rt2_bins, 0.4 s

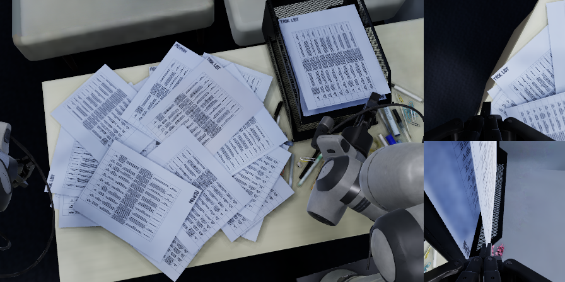R 448 -500 180, 73 -68 -10, 14 0 99, 1. L 471 385 172, 0 -1 -100, 39 -92 0, 0. Camera 145 4 1261, 27 -7 -96, -27 -96 0

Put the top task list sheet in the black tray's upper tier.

0 127 128 120 128 131 128 255 128 128 128 128 128 128 255
